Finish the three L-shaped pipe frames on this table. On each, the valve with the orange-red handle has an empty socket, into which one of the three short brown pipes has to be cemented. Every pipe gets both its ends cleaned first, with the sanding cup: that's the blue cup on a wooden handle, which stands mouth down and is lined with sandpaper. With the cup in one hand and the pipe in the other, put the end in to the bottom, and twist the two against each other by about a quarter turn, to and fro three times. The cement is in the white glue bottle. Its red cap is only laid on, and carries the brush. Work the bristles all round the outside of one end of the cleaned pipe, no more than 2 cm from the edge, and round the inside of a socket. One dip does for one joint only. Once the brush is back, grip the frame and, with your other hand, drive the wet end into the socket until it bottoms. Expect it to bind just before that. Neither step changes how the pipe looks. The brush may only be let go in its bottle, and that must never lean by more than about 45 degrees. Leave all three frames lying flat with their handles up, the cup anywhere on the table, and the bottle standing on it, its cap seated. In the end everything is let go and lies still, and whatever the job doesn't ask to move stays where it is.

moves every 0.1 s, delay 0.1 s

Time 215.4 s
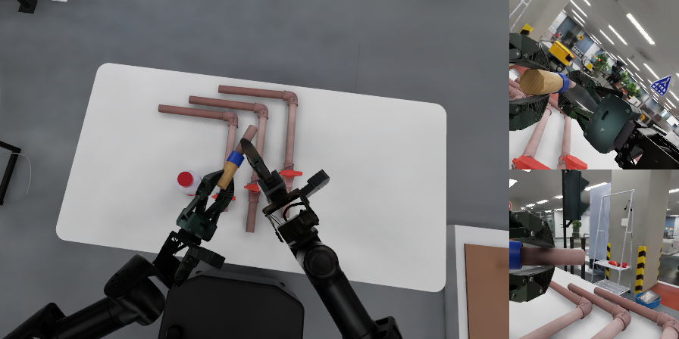C578 R489693312451522584515597483026e560675180 L481691291548508588561569460032e381675184

R495499498 L497501501475495454490
R495500497 L496501501474494450490
R495500497 L496502501473494450490e536515461
R495500497 L497502501473494451490e539513464
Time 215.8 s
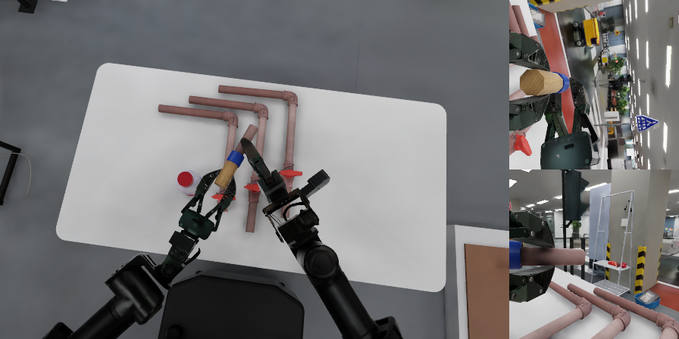C578 R489693312451522584514598483026e560675180 L481690291548508587588491453032e391680171

R495500497 L496502501473494451490
R495500497 L496502501477495459490
R495500497 L496502501482496467490
R495500497 L497502501497498495490e492499504
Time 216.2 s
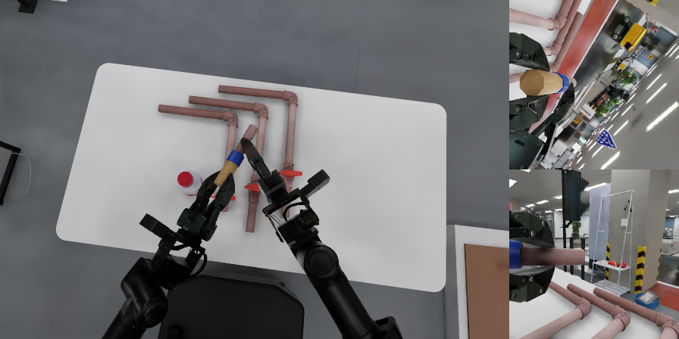C578 R489693312451522584514598483026e560675180 L481690291548508587568434469032e401683162

R495501497 L497503501511501521490e474496517
R496500498 L499502501521504539490
R497500498 L500501501525505547490
R497500498 L500500501526505549490
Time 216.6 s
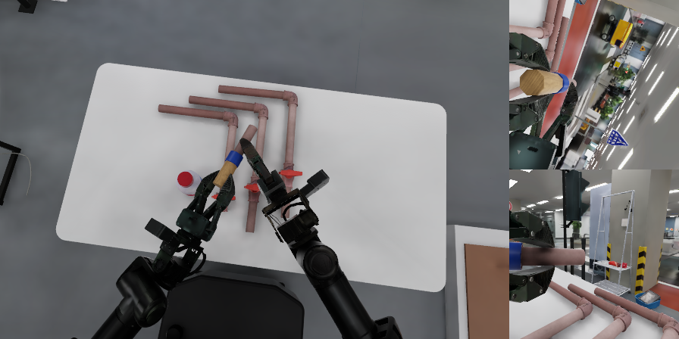C578 R489693312451522584514597483026e560675180 L480691291547508588587476456032e393681169

R497500498 L500499501526505549490
R497500498 L500500501526505549490
R497499498 L500499501526505550490e482488528
R496499498 L500499500522504542490e488491523
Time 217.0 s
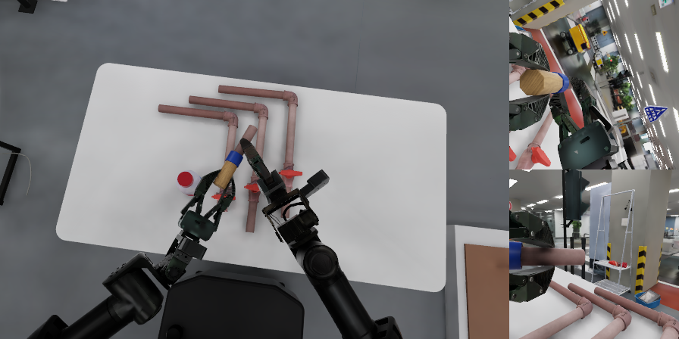C578 R489693312451522584515597483026e560675180 L480691291547509588571555457032e382676180

R496499498 L500500500518503532490
R497499498 L495499490509502517490
R497499498 L490498479502501505490
L486498471
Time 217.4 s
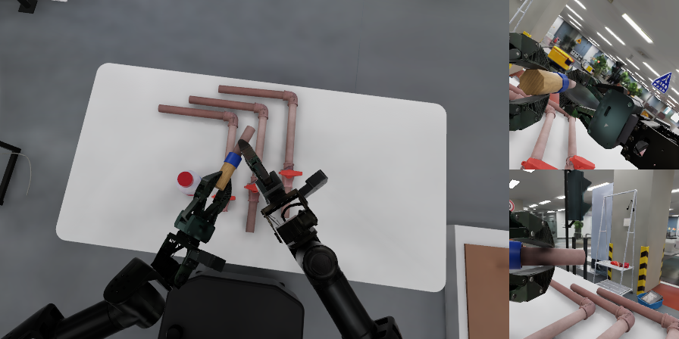C578 R487693311449522583514598483026e560675180 L478690289547508588552578465032e378673184

R504501502 L484498467
R503501501512496481490 L487499478499503500490
R503501501524491462490 L490500490499504501490
R502500501528488454490 L491499500500505501490e485487499
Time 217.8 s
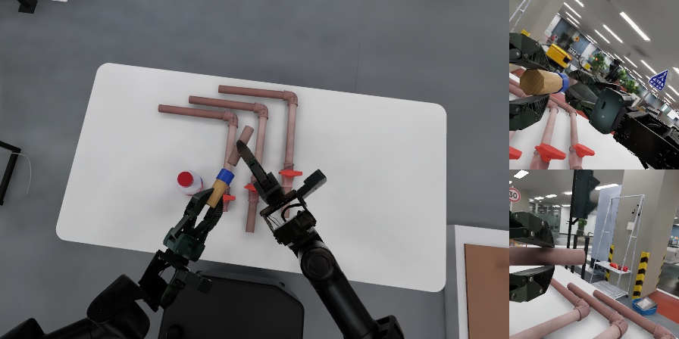C578 R487693311450521584532595496025e562674181 L474689279549509587550578464032e370668179

R502499501528488453490 L493499501499507501490
R502499501528488453490 L490501505499507502490
R501499501528488453490e513485511 L489500506499507502490
R501498501529488453490e511486511 L489499508499508501490
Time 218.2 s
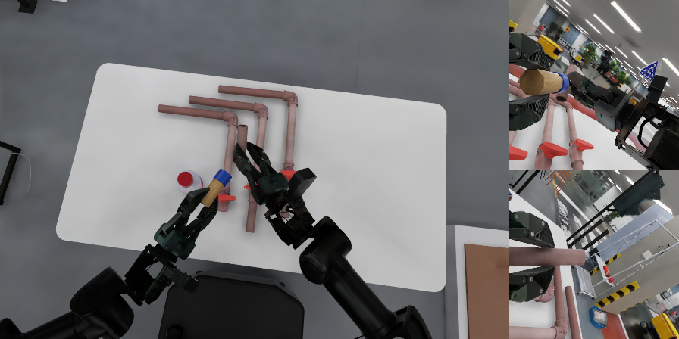C578 R488693311450521584583537541025e571665187 L471689279559511580545578457032e363660181

R500498501528488454490 L488498509500509501490
R501498501528488454490 L487498511500509502490
R501496502529488453490 L487499512500509502490
R501498501529488453490 L487497513500509502490
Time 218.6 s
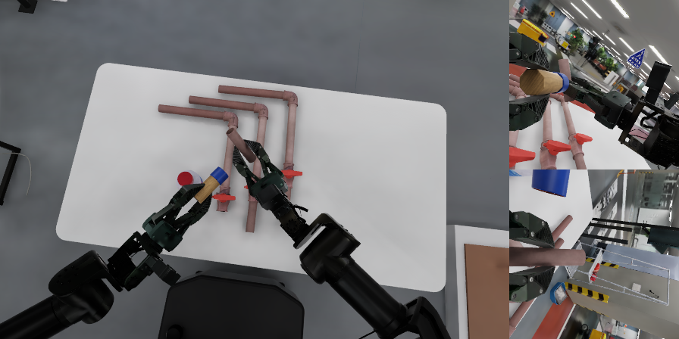C578 R488693311449521584578470555025e575660192 L468688282569512572538578451032e358654185

R501497501529488454490e507484512 L486498514499510502490
R501498501528488454490e505485511 L487497515499510502490
R500498500528489454490 L487497517500509502490
R508496491517489475490 L497497508500509502490
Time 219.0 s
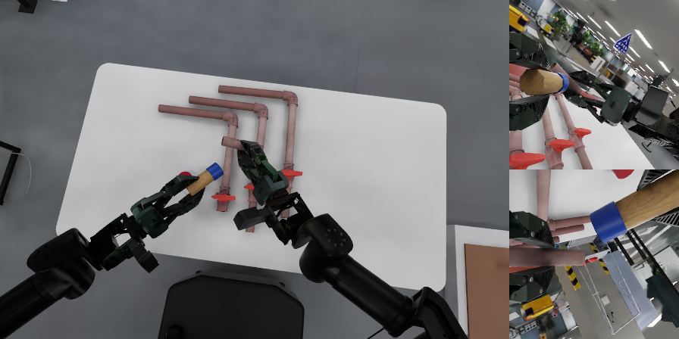C578 R488693311449521584526412538025e578653196 L465688285579515560528578444032e356649189

R515497481505488495490 L505497499500509502490
R527499480501490502490 L513496492499510501490
R527499480501491502490 L514497492499509501490
R526500479500491502490 L516497492499508500490
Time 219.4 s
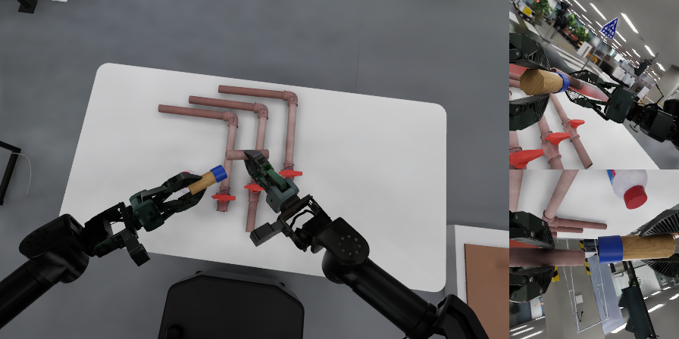C578 R492692303437518576511406532025e585646194 L468687284586518548518578440032e357649193

R526499480500491502490 L518498491499508500490
R518499490501495500490 L511499495499505500490
R516499492501496500490 L510498496500504500490
R512497487501493502490 L512499494500504500490
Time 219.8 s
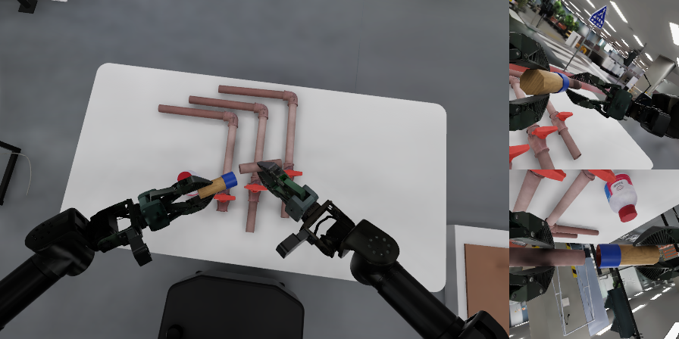C578 R498692295427516567510406533025e590642189 L474686281590519539511578438032e360652195

R518500489501494501490 L514499493500504500490
R512500496 L507500496
R509499496500498500490 L506499497
R508498494500497501490 L508500496500501500490
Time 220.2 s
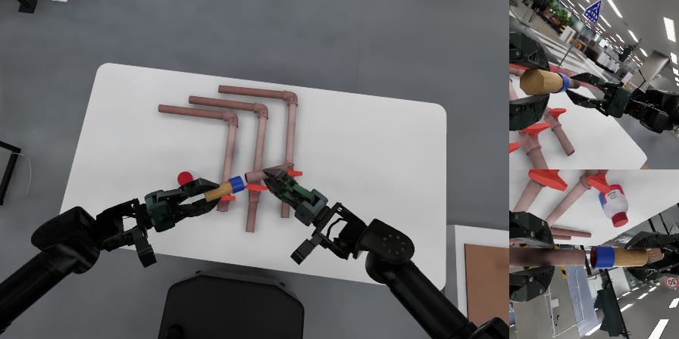C578 R503692291423515562509406534025e591641188 L477686279591519536508578437032e361653196

R510499495501498500490 L509499494499502500490
R508499496501498500490 L507499496
R507499496500497501490 L507498497500501500490e504506498
R508499497 L507499496e505507498
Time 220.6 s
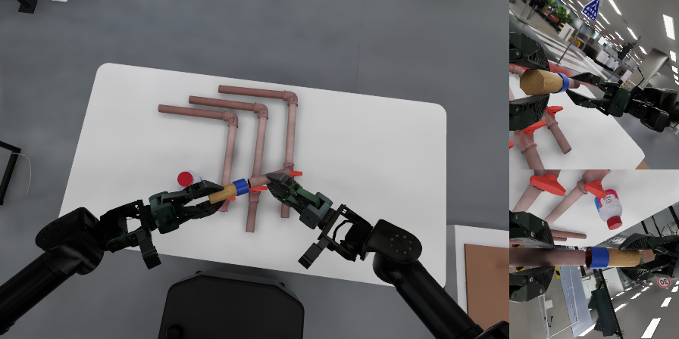C578 R505692288421514559509406534025e592640187 L481686277592520534507577437032e362654197

R507499497501498500490e501502497 L506500496500501499490
R505498496 L504501497
R505500501
hold
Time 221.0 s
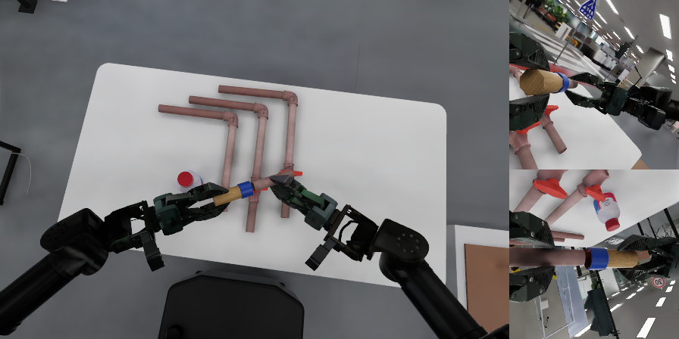C578 R507692287419513557508406534025e592641187 L483686276593519533506577437032e363656196

hold
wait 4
L501500502500501500490
L503501503500502500490
L506499505
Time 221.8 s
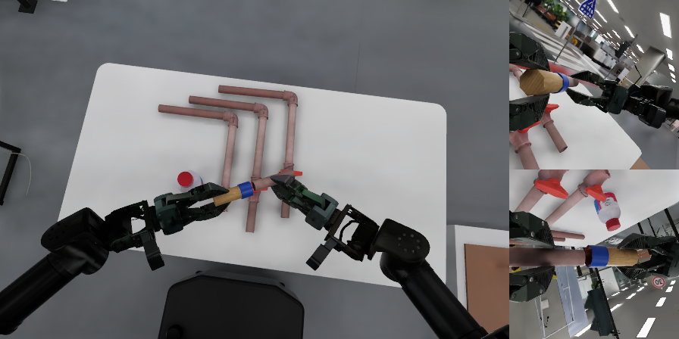C578 R507692287419513557508406534025e592641187 L483687276593519532505577437032e364656197

L508500505
L507500503
L507501503
L508500504
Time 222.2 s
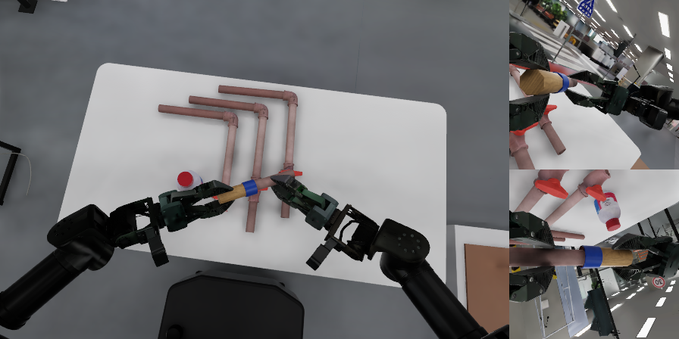C578 R507692287419513557508406534025e592641187 L486687277593519531505577437032e367659198

L509500503
L505500502
L505500502
L506500503
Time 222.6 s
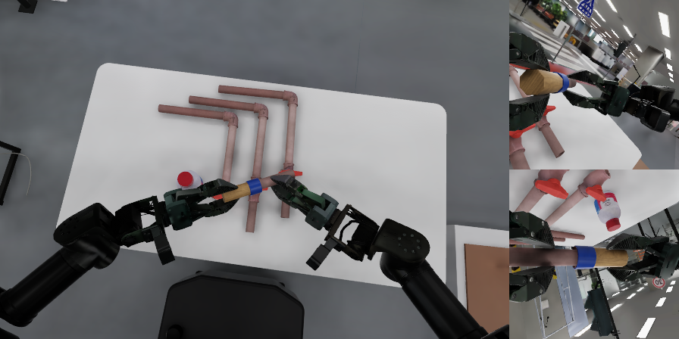C578 R507692287419513557508406534025e592641186 L488687278593519531505577437032e368660199

L507500503
L506500503
L504500502486498496490
R498499499 L502499501473495491490
